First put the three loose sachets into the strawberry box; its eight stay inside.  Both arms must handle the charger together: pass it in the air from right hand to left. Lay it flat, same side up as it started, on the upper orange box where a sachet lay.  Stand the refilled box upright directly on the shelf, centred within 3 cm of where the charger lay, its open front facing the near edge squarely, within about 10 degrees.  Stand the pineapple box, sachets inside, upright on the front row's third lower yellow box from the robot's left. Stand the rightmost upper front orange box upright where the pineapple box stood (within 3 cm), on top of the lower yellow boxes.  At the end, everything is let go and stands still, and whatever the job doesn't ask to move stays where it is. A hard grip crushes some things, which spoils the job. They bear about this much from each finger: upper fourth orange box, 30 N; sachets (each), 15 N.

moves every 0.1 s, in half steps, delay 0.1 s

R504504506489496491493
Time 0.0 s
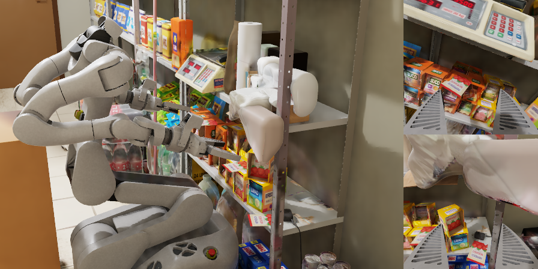C520 R528657636588534534536502407119e369616593 L482657753588534533544466417119e334617678

R508510512475492481493
R510512519472488478489
R511510520473488476494
R511510520473488476490
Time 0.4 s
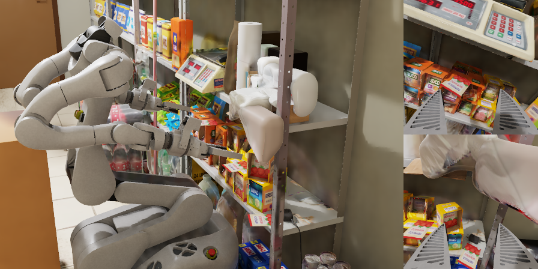C520 R530660637590528533540478411105e371617587 L482657753588534533544466417119e334617678

R511510522472488478493
R511508522472488478490
R511508522475488477493
R511510522475488477489
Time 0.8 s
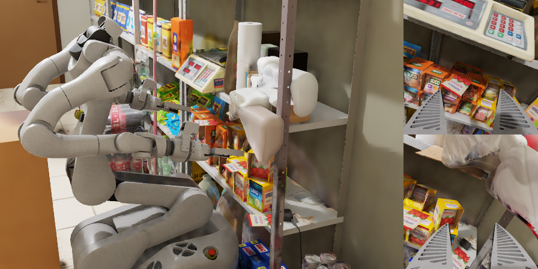C520 R532662640591521535541454421090e375621581 L482657753588534533544466417119e334617678

R511510522472488478493
R511510522472488478490
R511510522473488476493
R509510521473488476490
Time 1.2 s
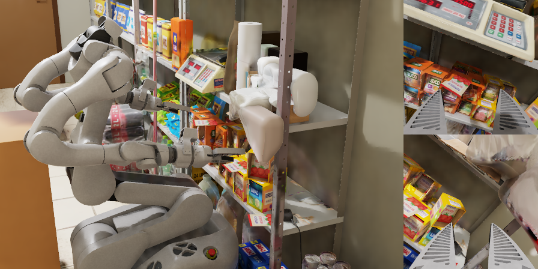C520 R535664643591513539537433436075e380625577 L482657753588534533544466417119e334617678

R509510521472488478493
R511510520472490478490
R511510520473490476493
R511512520472488478490
